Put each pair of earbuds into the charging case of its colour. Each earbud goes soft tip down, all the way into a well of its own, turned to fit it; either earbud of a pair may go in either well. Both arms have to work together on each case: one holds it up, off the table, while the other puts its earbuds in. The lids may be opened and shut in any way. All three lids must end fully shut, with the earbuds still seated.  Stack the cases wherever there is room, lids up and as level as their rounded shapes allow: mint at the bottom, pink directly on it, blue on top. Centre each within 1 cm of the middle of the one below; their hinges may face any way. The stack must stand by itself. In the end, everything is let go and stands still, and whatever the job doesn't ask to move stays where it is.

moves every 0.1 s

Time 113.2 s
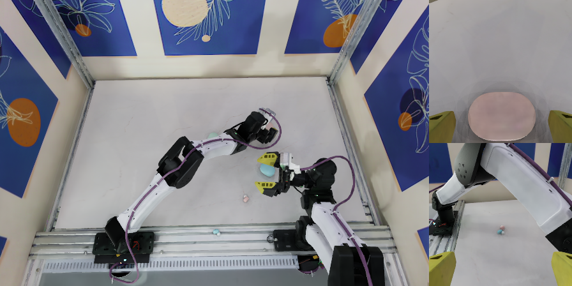C559 R529690340401500516516500599076 L552730415556550566576500435071

L504509503497500502500
L503512502497500502500
L502516501496500503500
L500517499495500504500
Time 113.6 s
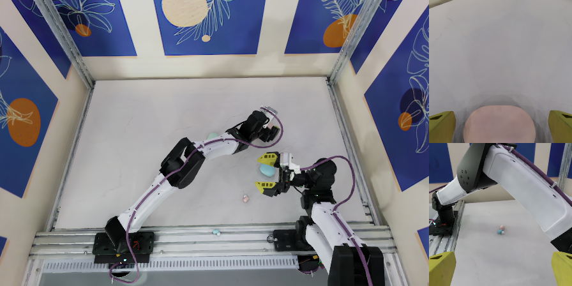C559 R529690340401500516516500599076 L554731417557548566576500435071

L499515498495500504500
L498512497496500504500
L497510496496501504500
L497509497496501504500
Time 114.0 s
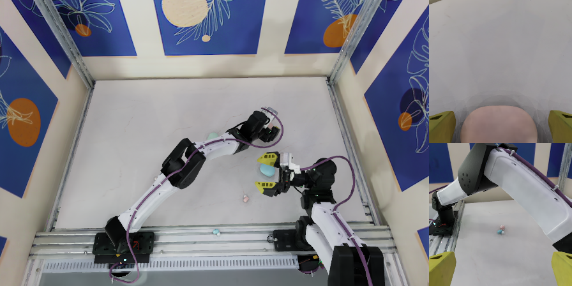C559 R529690340401500516516500599076 L555732417557549566576500435071

L497509497496501504500
L498509496496501503500
L498509496497501503500
L498509497497501502500
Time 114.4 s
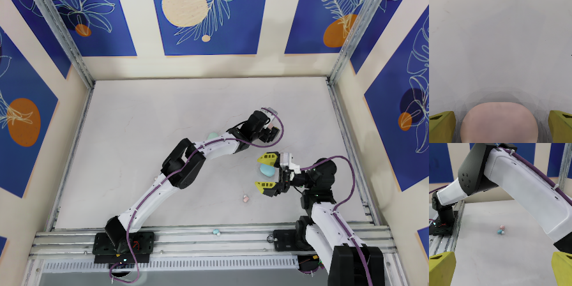C559 R529690340401500516516500599076 L554733417556552565576500435071

L499506498
L500503499
hold
L501497500
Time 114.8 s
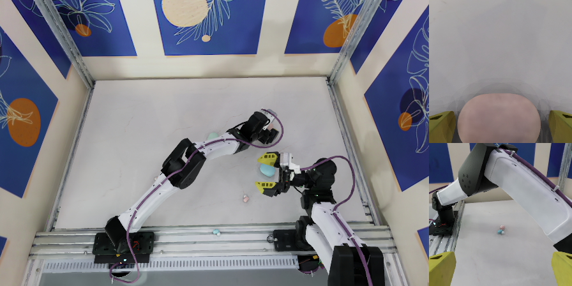C559 R529690340401500516516500599076 L554735416555554564576500435071

L501496501
L501497501
L500497501
L500497501
L500497501
L500497501
L500497501
L500497501
L500497501
L500497501
L500497501
L500498501
L500497501
L500496502502499500500
L499494504
L499495503
L499495503
L500495503
L499495503
L499495503
L499495503
L500495503
L500495502
L500495502
L500495502
L500496502
L500496502
L500496501
L500496501
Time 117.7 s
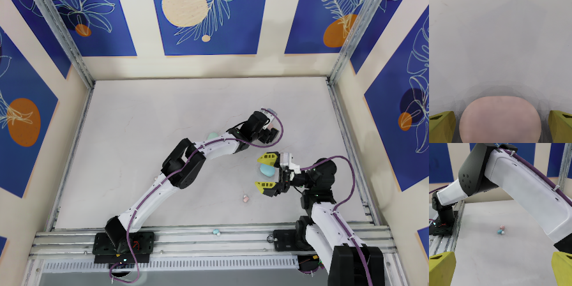C559 R529690340401500516516500599076 L554734417555553564576500435071

L500497501
L501498500
L501498500
hold
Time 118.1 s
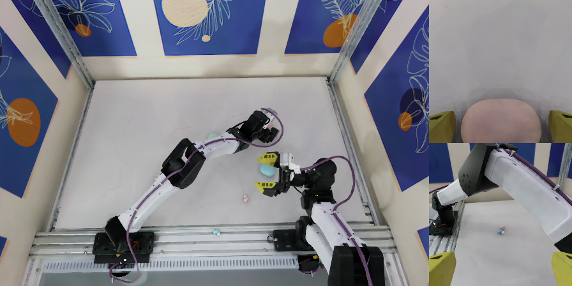C559 R529690340401500516516500599076 L554734417555553565576500435071

hold
hold
L500500499500500500494
L500500499500500500494
L500500499500500500488
